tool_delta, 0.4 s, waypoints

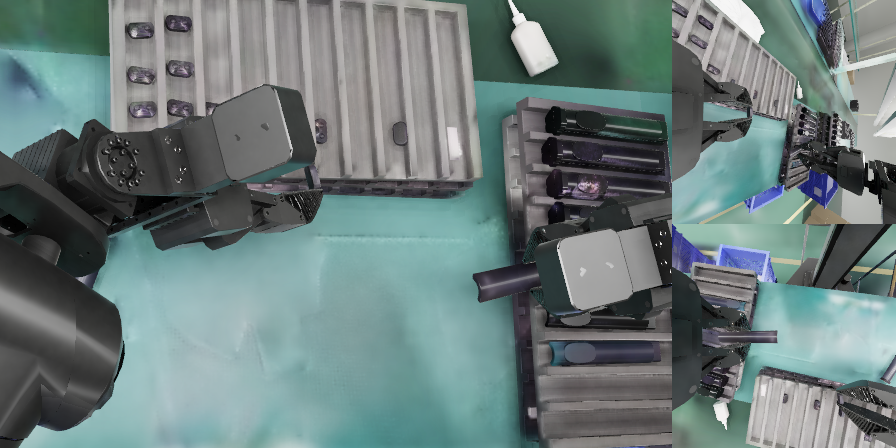R 429 639 97, -2 100 1, -24 -2 97, 20. L 218 650 168, 79 57 23, 27 0 -96, 20. Camera 748, 34 92 19, 94 -35 0

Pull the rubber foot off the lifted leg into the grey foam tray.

R444414503501501518480 L498463510487500509494
